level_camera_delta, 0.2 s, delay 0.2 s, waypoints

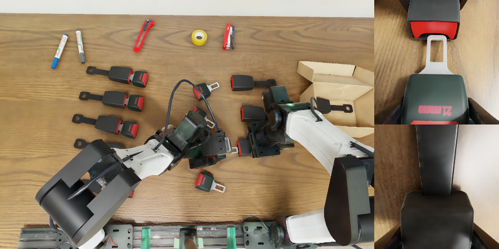R 223 766 196, -17 98 -5, 13 -2 -99, 49. L 111 770 180, 70 71 8, 11 0 -99, 51. Camera 788, 3 94 33, 100 -3 0

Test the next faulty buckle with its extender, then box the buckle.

R499499500500500500457 L529500504499499501459
